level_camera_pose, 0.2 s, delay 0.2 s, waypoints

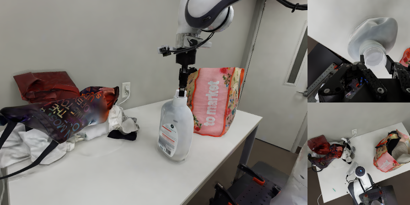R 126 146 593, 2 100 -1, 19 0 98, 45. Camera 440, 2 32 95, 100 -7 0
R531536398502600499519500598045

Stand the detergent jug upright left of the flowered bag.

R531540399500600500440500580005
